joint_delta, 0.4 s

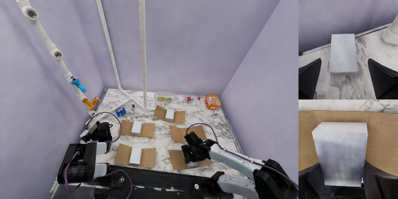R joints 37 69 30 -38 6 21, 141 -202 24, 23 5 -97, 25 -97 1, 61. L joints 8 75 11 35 -57 -25, 236 472 78, 37 89 -26, 92 -38 0, 87. Camera -130 58 851, 68 4 -73, 7 -100 2

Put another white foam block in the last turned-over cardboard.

R499500504501498500493 L500500500500500500501
